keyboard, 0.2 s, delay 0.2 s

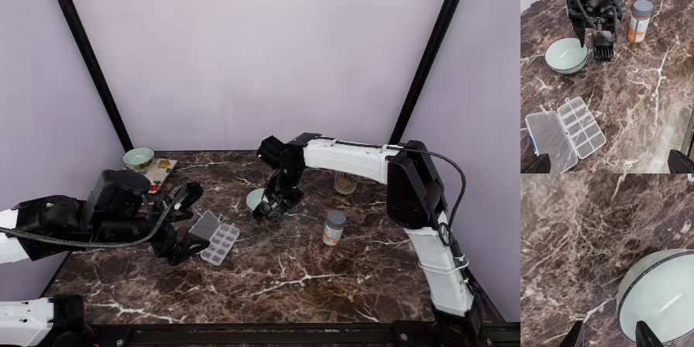R 50 573 514, -15 98 15, -71 -21 68, 42. L -148 449 339, 66 63 42, 54 0 -84, 92. Camera 655, -1 65 76, 100 1 0

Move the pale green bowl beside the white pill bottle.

R> a1 f5 w2 x1 L> x1
